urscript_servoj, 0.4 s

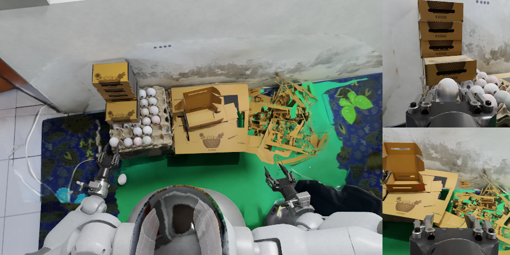R joints -81 -31 -27 137 72 43 25, 296 -329 382, 77 23 -60, 29 -96 0, 60. L joints 102 -43 -19 -96 -36 -37 -12, 375 366 263, 99 -8 -14, -8 -100 -1, 41. Camera 72 -9 1478, 32 2 -95, 8 -100 1
servoj([-1.4204, -0.5481, -0.4727, 2.3863, 1.2500, 0.7493, 0.4392]) # right
rq_move(97) # right
servoj([1.7720, -0.7497, -0.3309, -1.6746, -0.6263, -0.6389, -0.2136]) # left
rq_move(148) # left

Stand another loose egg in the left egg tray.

rq_move(94) # right
servoj([1.7354, -0.7812, -0.3082, -1.6196, -0.6151, -0.6583, -0.1970]) # left
rq_move(164) # left
